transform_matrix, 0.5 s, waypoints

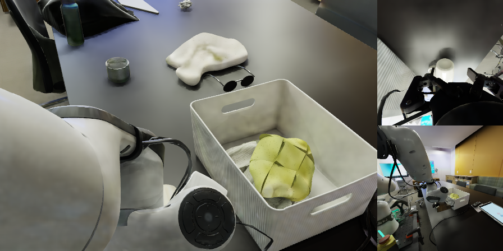R 459 92 67, 3 55 -83, -100 7 1, 89. Camera 329 -349 695, 28 74 -61, 93 -36 0
matrix: -0.064 -0.997 0.033 0.459 -0.830 0.072 0.553 0.092 -0.554 0.008 -0.832 0.067; gripper: 0.089

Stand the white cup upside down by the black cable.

matrix: -0.044 -0.998 0.036 0.471 -0.800 0.057 0.597 0.094 -0.598 -0.002 -0.801 0.071
